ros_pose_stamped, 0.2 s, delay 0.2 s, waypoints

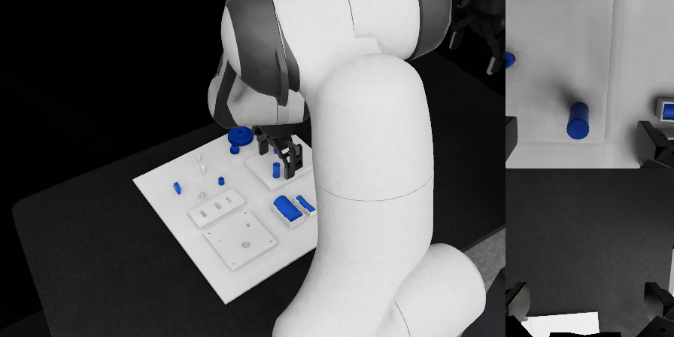R 331 -256 307, 0 1 -100, -100 0 0, 85. L 490 74 61, 0 1 -100, -100 -8 0, 85. Camera -178 507 884, 60 -34 -73, -51 -86 -2
right_pose: {position: {x: 0.3314, y: -0.2558, z: 0.3072}, orientation: {x: -0.707, y: 0.707, z: 0.003, w: 0.004}}
right_gripper: {position: 0.0849}
left_pose: {position: {x: 0.4896, y: 0.0744, z: 0.0609}, orientation: {x: -0.736, y: 0.676, z: 0.004, w: 0.002}}
left_gripper: {position: 0.0847}

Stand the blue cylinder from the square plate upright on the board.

left_pose: {position: {x: 0.4897, y: 0.0744, z: 0.0612}, orientation: {x: -0.737, y: 0.675, z: 0.004, w: 0.001}}
left_gripper: {position: 0.0446}
